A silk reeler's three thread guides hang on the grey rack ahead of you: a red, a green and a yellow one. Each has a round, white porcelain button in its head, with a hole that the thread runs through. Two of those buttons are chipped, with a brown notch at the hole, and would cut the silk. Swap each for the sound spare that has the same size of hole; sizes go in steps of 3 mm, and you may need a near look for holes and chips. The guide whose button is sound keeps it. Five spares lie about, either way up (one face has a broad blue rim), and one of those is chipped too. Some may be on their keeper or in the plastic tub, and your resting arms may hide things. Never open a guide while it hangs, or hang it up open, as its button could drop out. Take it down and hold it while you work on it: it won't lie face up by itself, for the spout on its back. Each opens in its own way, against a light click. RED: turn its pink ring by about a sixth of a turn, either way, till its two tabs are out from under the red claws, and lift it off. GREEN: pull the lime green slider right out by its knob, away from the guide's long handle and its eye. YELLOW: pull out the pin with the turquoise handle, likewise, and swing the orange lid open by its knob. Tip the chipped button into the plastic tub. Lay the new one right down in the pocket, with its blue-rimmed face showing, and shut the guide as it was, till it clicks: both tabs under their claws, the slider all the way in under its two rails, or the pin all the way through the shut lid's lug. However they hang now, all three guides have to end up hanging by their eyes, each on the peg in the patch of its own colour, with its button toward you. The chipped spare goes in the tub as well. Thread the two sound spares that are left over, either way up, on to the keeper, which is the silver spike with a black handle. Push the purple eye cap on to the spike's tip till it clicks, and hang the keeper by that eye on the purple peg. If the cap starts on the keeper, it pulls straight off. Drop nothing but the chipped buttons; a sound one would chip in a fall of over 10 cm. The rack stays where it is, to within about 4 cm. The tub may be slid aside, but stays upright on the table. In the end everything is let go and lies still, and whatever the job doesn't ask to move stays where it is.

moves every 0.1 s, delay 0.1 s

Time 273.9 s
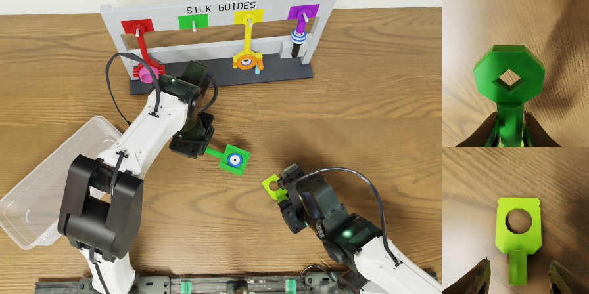C572 R537717292472583547585499553042 L488708320519598492540500592014

hold
hold
hold
hold
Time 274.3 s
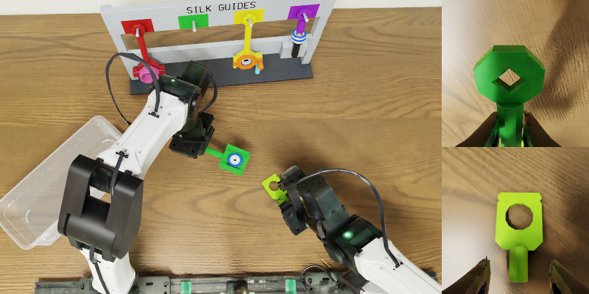C572 R537717292471584547584499553042 L488708320519598492540500592014

hold
R499504500
R499508500
R499513498
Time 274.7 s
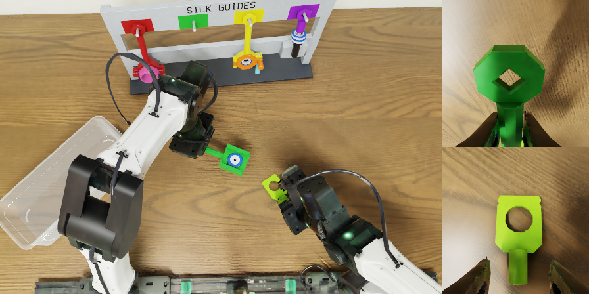C572 R537717293470582549585499553042 L488708320519598492540500592014

R500518496
R500517496498499499500
R501515496
R500510496
